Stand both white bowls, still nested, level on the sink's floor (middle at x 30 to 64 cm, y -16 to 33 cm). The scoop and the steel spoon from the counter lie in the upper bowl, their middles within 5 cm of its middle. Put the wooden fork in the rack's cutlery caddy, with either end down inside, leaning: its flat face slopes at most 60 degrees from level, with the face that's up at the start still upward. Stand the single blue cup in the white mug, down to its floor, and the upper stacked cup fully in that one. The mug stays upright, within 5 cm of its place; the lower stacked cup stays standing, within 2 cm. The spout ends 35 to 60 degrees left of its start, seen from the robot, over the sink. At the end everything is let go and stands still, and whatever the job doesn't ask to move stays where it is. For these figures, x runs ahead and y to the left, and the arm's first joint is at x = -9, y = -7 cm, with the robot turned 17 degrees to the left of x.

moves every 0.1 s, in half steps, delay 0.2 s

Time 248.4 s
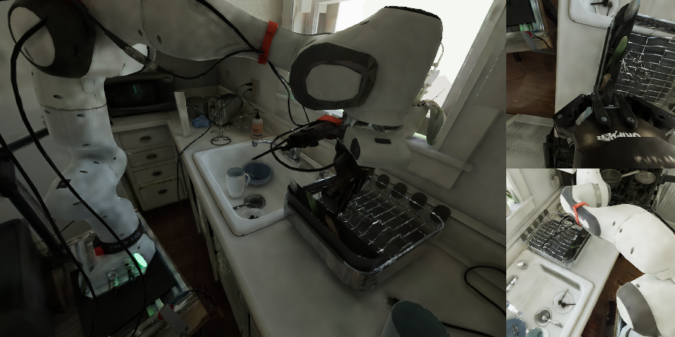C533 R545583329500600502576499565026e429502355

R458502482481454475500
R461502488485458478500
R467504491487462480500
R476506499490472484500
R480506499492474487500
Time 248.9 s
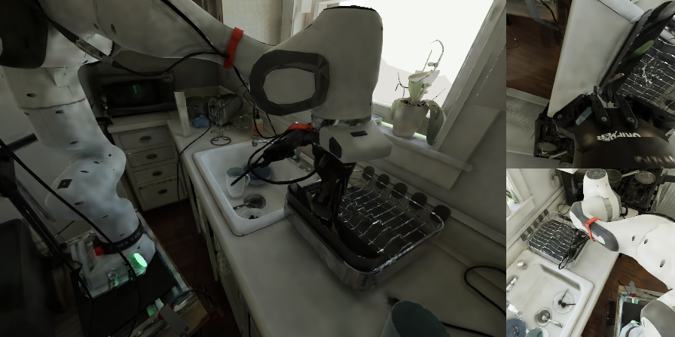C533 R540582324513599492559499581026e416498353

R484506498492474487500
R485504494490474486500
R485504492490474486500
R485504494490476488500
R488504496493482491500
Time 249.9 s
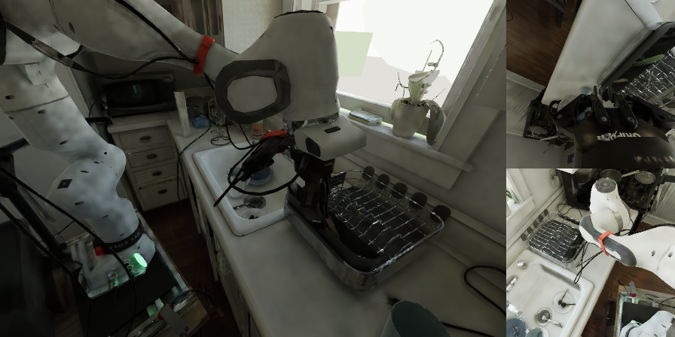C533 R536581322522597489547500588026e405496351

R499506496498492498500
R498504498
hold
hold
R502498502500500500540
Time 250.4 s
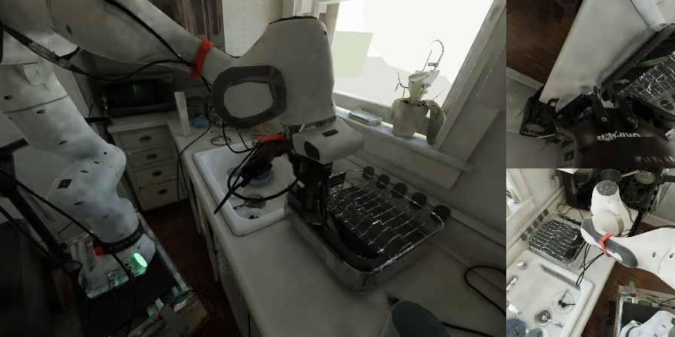C533 R535582322524596488543500590026e404496351

R502498502500500500540
R502500502500500500540
R502500502500500500540
R502500502500500500537
R502500500500500500528
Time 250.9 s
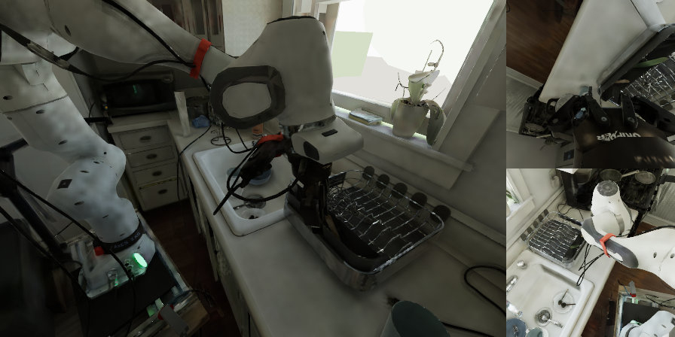C533 R535582322524596489543500591056e404496351

R502500500500500500519
R502500500500502500509
hold
hold
hold
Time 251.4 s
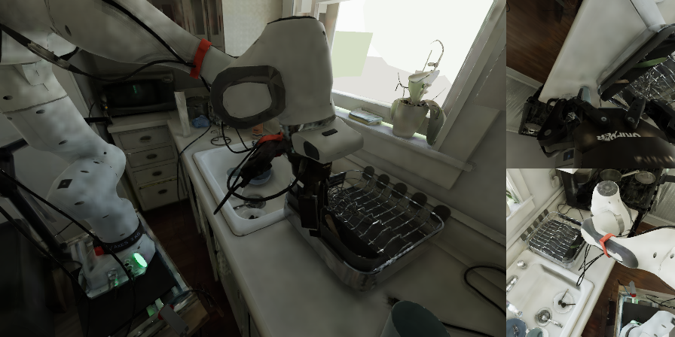C533 R535582322524596489543500590084e404496351

hold
hold
hold
hold
hold
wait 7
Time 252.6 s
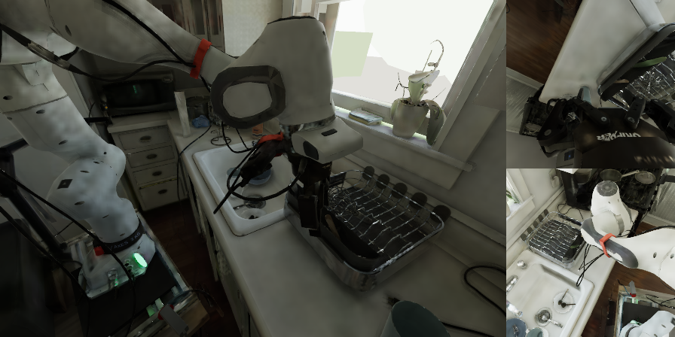C533 R535582322524596489543500590084e404496351

hold
hold
hold
hold
hold
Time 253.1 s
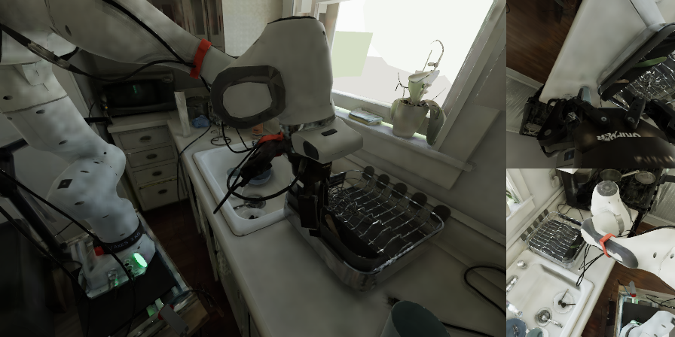C533 R535582322524596488543500590084e404496351

hold
hold
hold
hold
hold
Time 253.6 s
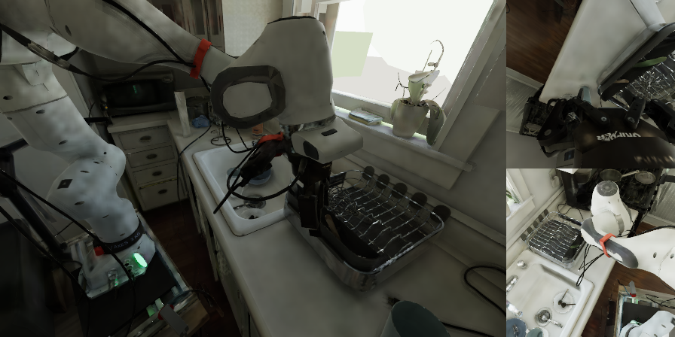C533 R535582322525596488543500590084e404496351

hold
hold
hold
hold
hold
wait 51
done
